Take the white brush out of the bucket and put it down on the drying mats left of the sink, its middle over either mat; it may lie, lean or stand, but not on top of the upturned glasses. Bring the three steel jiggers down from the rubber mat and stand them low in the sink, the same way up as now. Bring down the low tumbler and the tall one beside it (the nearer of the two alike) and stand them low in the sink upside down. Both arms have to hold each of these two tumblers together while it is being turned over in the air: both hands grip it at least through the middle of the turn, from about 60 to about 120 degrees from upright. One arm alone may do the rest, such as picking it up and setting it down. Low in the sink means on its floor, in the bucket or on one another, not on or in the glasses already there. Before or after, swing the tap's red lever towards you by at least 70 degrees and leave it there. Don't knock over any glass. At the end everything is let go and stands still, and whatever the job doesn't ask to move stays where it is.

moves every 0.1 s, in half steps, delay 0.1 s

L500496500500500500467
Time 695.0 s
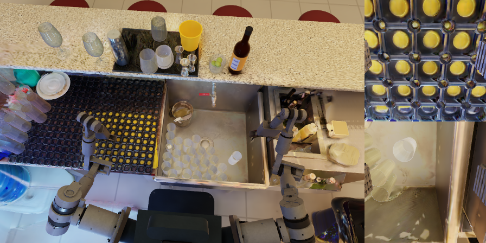C567 R611800347500600497600500490083e619770301 L397799346499600499600501492083e390777309

L502494496498502500468
L504496496498502500476
L502500496
L502502496500500500508
L502502496
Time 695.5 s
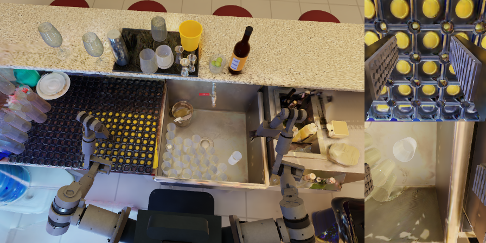C567 R611800347500600497600500490082e619770301 L397798346499600500600501491048e391777310

L502502496
L502502496
hold
L508500505502502500500e504500502
L526498524506510502500e506496506
L551494548514520507500e511488515
L574490567519528509500e517484521
L597488577523534510500e522478528
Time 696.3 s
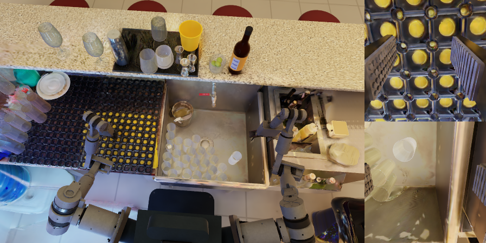C567 R611800347500600497600500490082e619770301 L407797355496599509598506480048e393775313

L617488580525538512500e526476530
L633490575527544512500e530472532
L644494566529546512500e530472530
L647500552527546514500e532470528
L644506538525546516500e534470528
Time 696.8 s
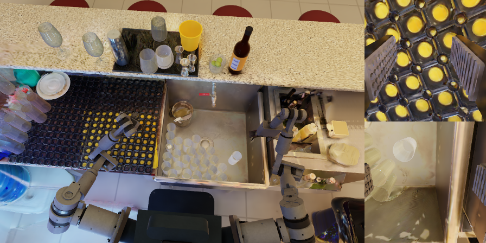C567 R611800347500600497600500490082e619770301 L443795374495593536581525447048e400768320

L632510527523544514500e530472524
L615514516519540511500e525476520
L592516508515532511500e521480515
L566514502511524509500e517484511
L538510501508514505500e510492507
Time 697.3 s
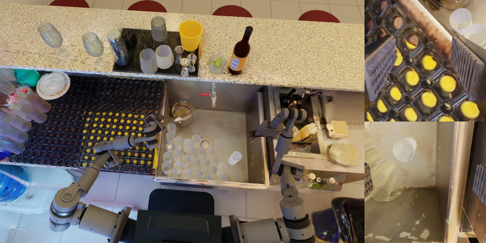C567 R611800347500600497600500490082e619770301 L471798378501585552557542430048e406762325

L514504499e504498502
hold
hold
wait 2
L506504500e502498502
L524516500502504500500e508494505
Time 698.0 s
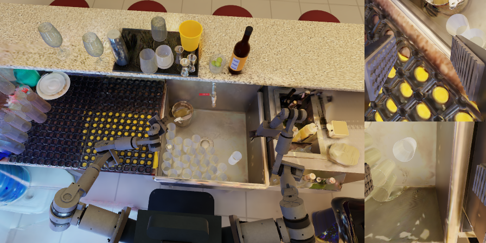C567 R611800347500600497600500490082e619770301 L473799378501585553555544429048e408761326

L544532501504508502500e513488509
L560550500504510502500e519482511
L568564499504512502500e525478514
L564578500506512504500e529474514
L558590506508512507500e531470516
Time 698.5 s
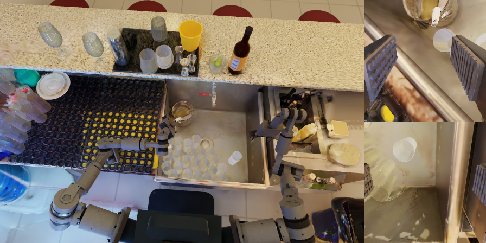C567 R611800347500600497600500490082e619770301 L489813378506583556548547426048e412757328

L545596513508512507500e533470514
L529594522508510507500e531470514
L512588533508506505500e531470512
L501578542508506505500e529472510
L491566549508506505500e528474508
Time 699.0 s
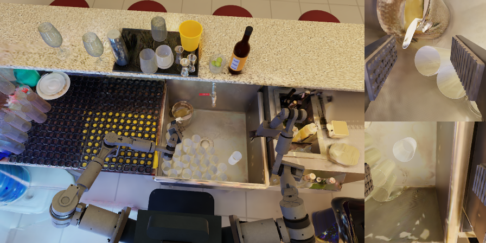C567 R611800347500600497600500490082e619770301 L497838384508580560540552425048e420750332

L487550551508504503500e524478508
L485534549508502503500e520482505
L487522539506502502500e516486503
L492512524e508492503
L495504510e502496500
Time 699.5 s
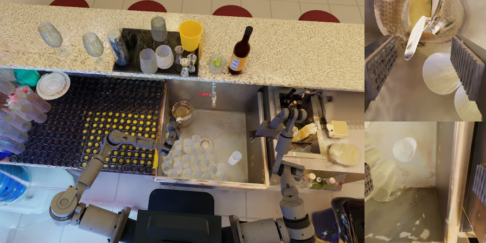C567 R611800347500600497600500490082e619770301 L494847395508577563538557427048e424745333

hold
hold
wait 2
L500504502502504504500e504500498
L495516508501512514500e516498497
L493526514498524524500e528496494
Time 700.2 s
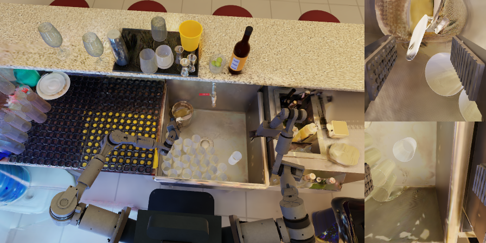C567 R611800347500600497600500490082e619770301 L493849395507577563532558425048e427745333

L495526522500530530500e535492492
L496518530504530530500e541492489
L502510528504526526500e535494490
L503502520503516516500e522496493
L504500506500506504500e506498498
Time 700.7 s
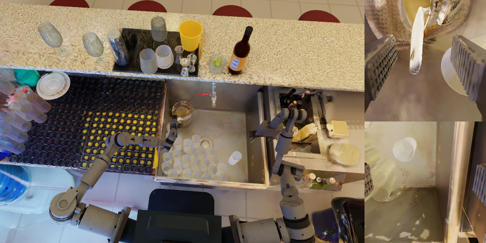C567 R611800347500600497600500490082e619770301 L492853401503578563500563422048e434744331

hold
hold
hold
hold
L500500500500500500460
L500500502500500500460
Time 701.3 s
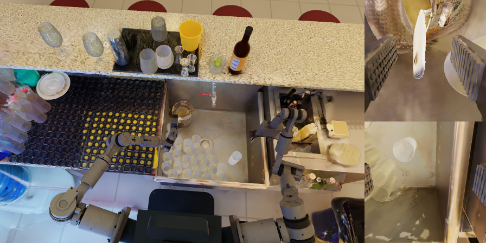C567 R611800347500600497600500490082e619770301 L493853401504578563499563422043e435743330

L500500500500500500462
L500500500500500500482
hold
hold
hold
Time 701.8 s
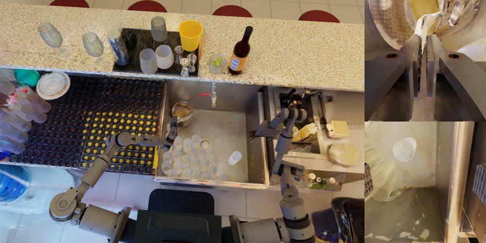C567 R611800347500600497600500490082e619770301 L492852403503577564500564423004e434743331

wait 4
L498496500e496500502
L492490497504498498497e487498507
L486480495508494497497e477496510
L486464495513492491497e465496516
L494446496517492483498e455494519
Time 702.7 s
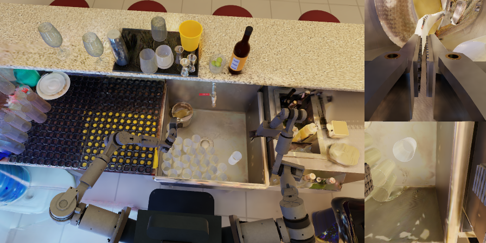C567 R611800347500600497600500490082e619770301 L491849401504573568503568426003e430743333

L502424500520492477497e449492521
L514402501522492469497e445492520
L522382501525492462497e443492518
L524372498525492456497e445492514
L522368495523494453497e449492513
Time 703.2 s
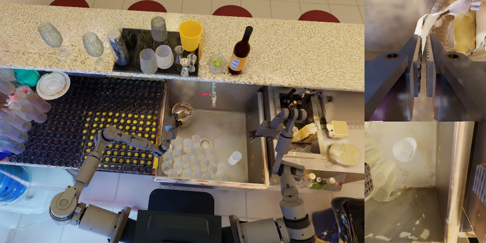C567 R611800347500600497600500490082e619770301 L496821400519553582531576444003e417741337

L516376495519496459497e455492509
L510400495514496467497e465492508
L504438496509498479497e480496503
L500476500503500492497e490498501
L498496502
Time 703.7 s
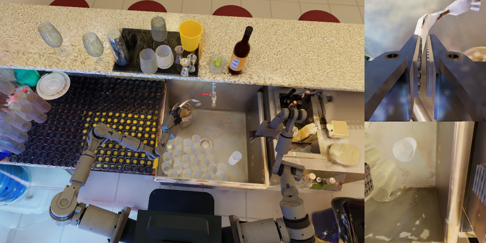C567 R611800347500600497600500490082e619770301 L498800398528538588551572452003e409740338

hold
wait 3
L500498496500498496497e498510496
L495496482499492484497e489538483
L484492465498482466497e478572464
L461490457495470454497e468600442
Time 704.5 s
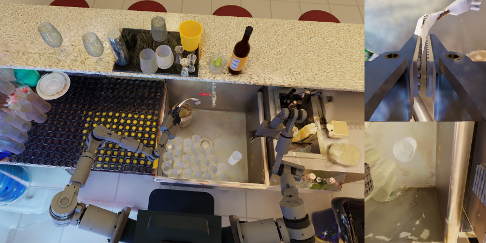C567 R611800347500600497600500490082e619770301 L497798396527534590563565457003e405748333

L423486459494458445497e457618421
L374488463496444440497e451622400
L326496466498432440497e448618382
L290508462500426446497e448604372
L271520451501424456497e450586372
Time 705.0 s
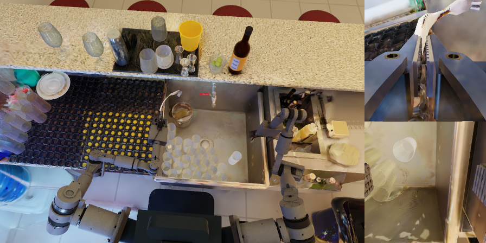C567 R611800347500600497600500490082e619770301 L460793387492527596598520502003e394774311

L284526439502430466497e460566383
L326524440502444476497e470544406
L393518459501466488497e482524441
L459508481500488496497e494510476
L492502495
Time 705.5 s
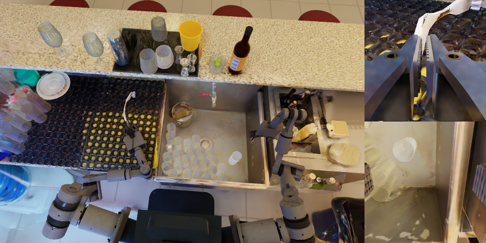C567 R611800347500600497600500490082e619770301 L423797376459529586590501543003e387786290

hold
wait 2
L500512500
L500520500
L498518500
L500518500
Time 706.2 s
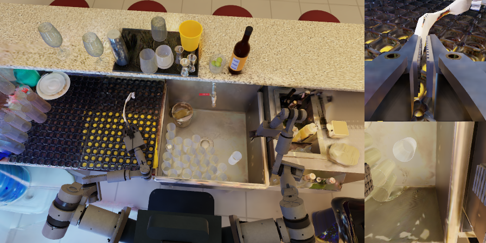C567 R611800347500600497600500490082e619770301 L423799376459529586590500543003e386787288

L500518500
L500512500
L500508500
L500508500
L500504500500498500533
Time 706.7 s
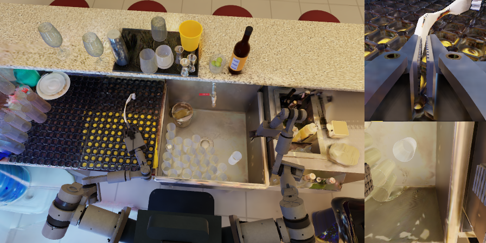C567 R611800347500600497600500490082e619770301 L423802376459529586590500543003e386787288

L500502500500498500533
L500500500500500500529
L498500500500500500510
hold
hold
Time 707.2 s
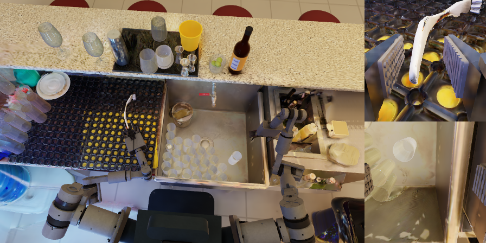C567 R611800347500600497600500490082e619770301 L423803376459529586590501543035e387787288

hold
L500488496
L501476492
L500482494e495494512
L500482496e495494514
L500474494
L500480494
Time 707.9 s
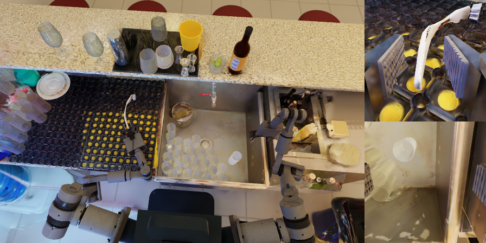C567 R611800347500600497600500490082e619770301 L423798374459530586590500543035e387786289

L500494498
hold
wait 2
R500496500500500500480
R500492500500500500480
R500494500500500500485
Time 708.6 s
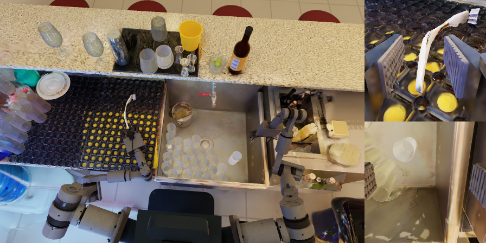C567 R611799347500600497600500490069e619770301 L423797373459529586590500543035e387786290

hold
R500500500500500500506
hold
hold
R491498509e496496506
R468488534504498500500e483486519
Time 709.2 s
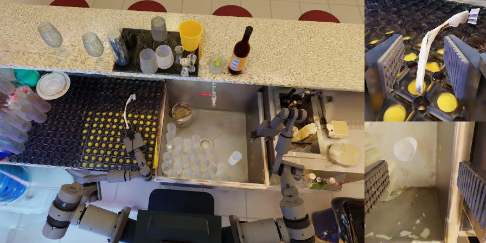C567 R611799348500600497600500490060e618768302 L423797373459529586590500543035e387786290

R436476564510498503500e465472538
R402462590514496503500e448456553
R370444608516494503500e431438566
R344426618520494501500e419420573
R324410616524494500500e409404570
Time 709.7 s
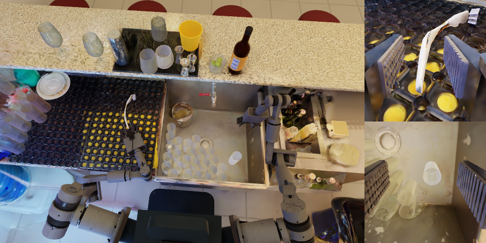C567 R583787372498599511600503492060e604754315 L423797373459529586590500543035e387786290

R312396610528494496500e404388564
R309382597530496494500e398376553
R314372584535498492500e397368539
R325366570539500493500e402366523
R342364556541502493500e409366508
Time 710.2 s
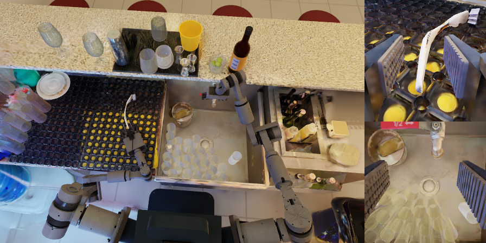C567 R535757397502592539600500493060e580724326 L423797373459529586590500543035e387786290

R363364545543504493500e416372494
R385368536543504493500e425384483
R408378530538504495500e437398476
R432396522532506498500e450418475
R453418513526504500500e465442480
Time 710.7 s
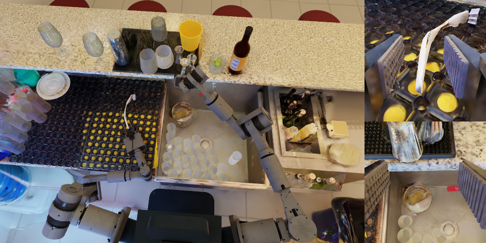C567 R507726407509572569599500488060e563698325 L423797373459529586590500543035e387786290

R474452506516502499500e481466487
R492482501e492486493
R498496500
hold
hold
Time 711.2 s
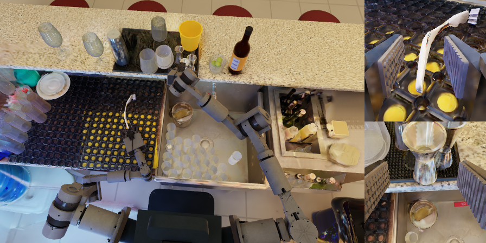C567 R504720408510567574599500486060e559692322 L423797373459529586590500543035e387786290

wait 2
R501512518e496504500
R504542554e492518499
R513568573e488528499
R516564555e492526499
R509532523e496512500
R502508504
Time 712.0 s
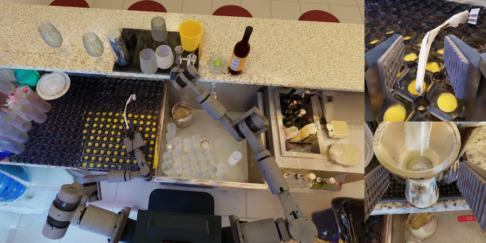C567 R507732421511567573599500486060e557696322 L423797373459529586590500543035e387786290

hold
hold
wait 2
R500500500500500500495
R500500500500500500495
R500500500500500500495
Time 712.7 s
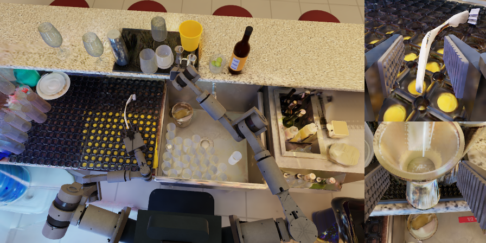C567 R507731421510567574599500486056e557696322 L423797373459529586590500543035e387786290

R500500500500500500490
R500500500500500500490
R500500500500500500490
R500500500500500500490
R500500500500500500490
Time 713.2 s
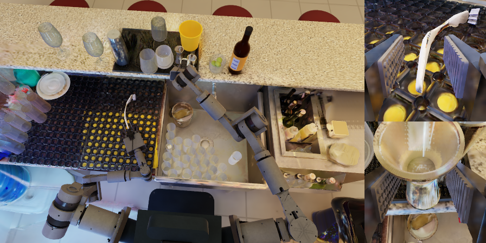C567 R507731421510567574599500486041e557696322 L423797373459529586590500543035e387786290

R500500500500500500490
R500500500500500500490
R500500500500500500495
R500500500500500500495
R500492498500500500495
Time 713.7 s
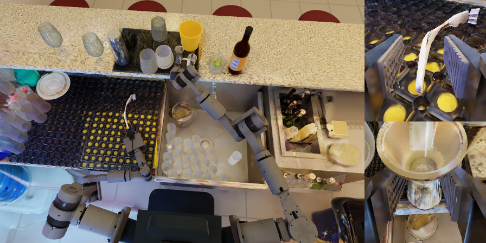C567 R507731421510567574599500486032e557696322 L423797373459529586590500543035e387786290

R498484496500500500505
R499480490
R499480486
R495480484
R497480482
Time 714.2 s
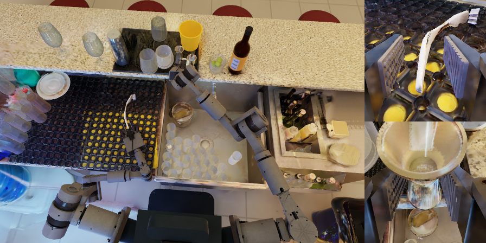C567 R506728418510567573599500487032e557694322 L423797373459529586590500543035e387786290

R499488490
R500496500
hold
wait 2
R498496500e500498500
R492492499506498498500e502500500
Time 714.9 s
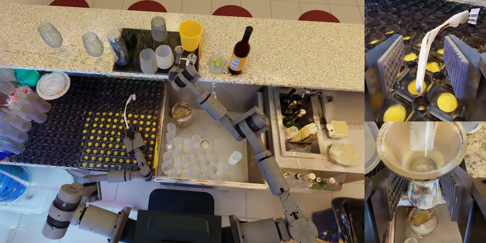C567 R506725416510567573599500486032e557694322 L423797373459529586590500543035e387786290

R482486499516496495500e506506502
R470484498523494491500e506508502
R458488491525490492500e506508502
R449494481529484490500e510510505
R440508470529480488500e512510505
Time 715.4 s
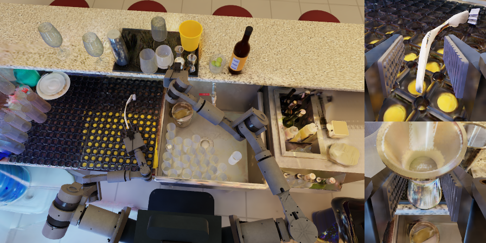C567 R497721415508550587600496494031e559695322 L423797373459529586590500543035e387786290

R435528458527478488500e510510505
R436546446525474488500e512510505
R440566434519470485500e514508505
R453588429515468485500e514506505
R467602424509468485500e514506505
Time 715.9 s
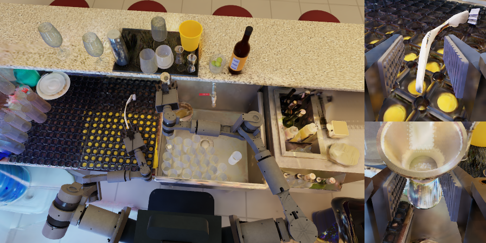C567 R481735400489531595598485516031e562697323 L423797373459529586590500543035e387786290

R485612423505472482500e512506505
R501610428501476484500e508504503
R512604435497478484500e510502503
R518588445497482488500e508500503
R519566459497488490500e506500502
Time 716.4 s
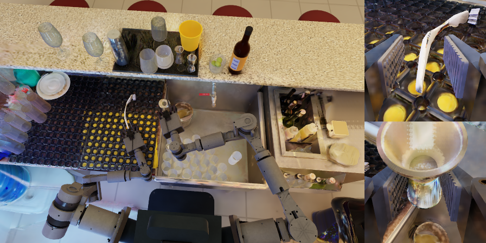C567 R481762382473533590589473537031e564698324 L423797373459529586590500543035e387786290

R514538477496492494500e504500502
R505514492e504500500
hold
hold
hold
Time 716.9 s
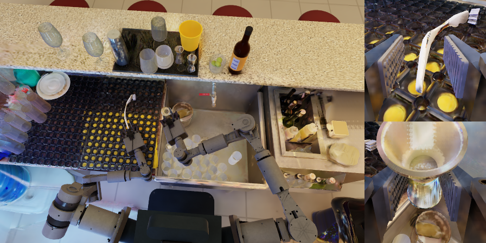C567 R482768378470536589586470541031e565700325 L423797373459529586590500543035e387786290

hold
R498504502e500508500
R487516509494500506500e510526505
R476534522485502513500e521550509
R477548541481504521500e533572510
R486562559478506525500e544592507
R509574581478510525500e554610502
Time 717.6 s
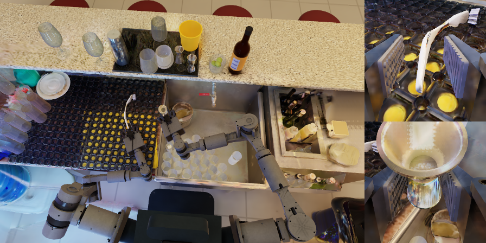C567 R476776386466542584590488542031e572714325 L423797373459529586590500543035e387786290

R539592603478514525500e561622492
R582616618478520523500e567630480
R630644623481524519500e572634467
R679676612483528513500e575632451
R723704587484530505500e576626439
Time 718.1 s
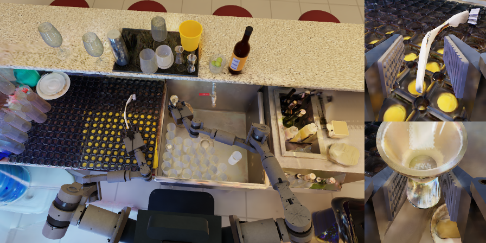C567 R500807416471549582596512527031e588744320 L423797373459529586590500543035e387786290

R753722551482530499500e575616429
R657636517488518499500e545566455
R665638489488516497500e543558451
R719678469488518493500e555572432
R665634467488516493500e537548452
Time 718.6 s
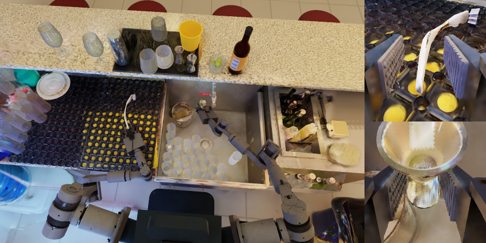C567 R555853421488559580599511507031e602766306 L423797373459529586590500543035e387786290

R650620448488514493500e533540452
R675632430489512491500e540546441
R693648403485514489500e542546435
R644606415488512493500e531532450
R578556449494506496500e516516473
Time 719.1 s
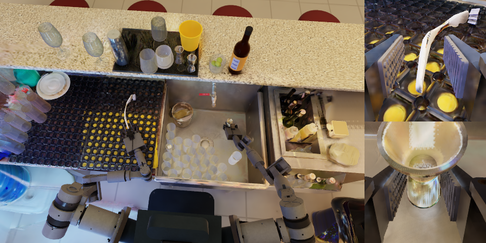C567 R592881404500567575600504497030e612776293 L423797373459529586590500543035e387786290

R529522480e505506490
R504504498
hold
hold
hold
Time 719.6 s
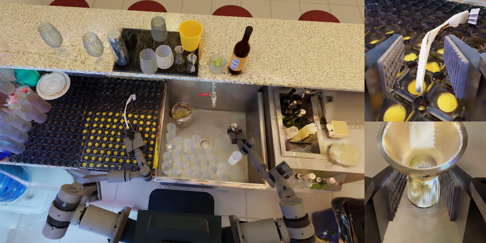C567 R598886400502568574600502495030e613778290 L423797373459529586590500543035e387786290

hold
R500508498
R500516498
R500514500
R498508500
R500508500
R500506500
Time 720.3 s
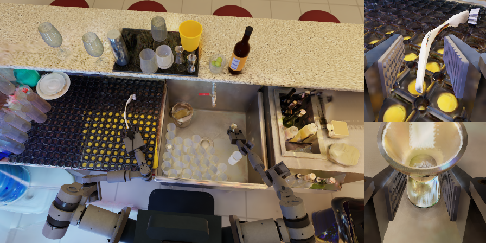C567 R598889400502567574600502495030e609778291 L423797373459529586590500543035e387786290

R498504500
R498502500500500500521
R498500500500502500521
R500500500500500500517
hold
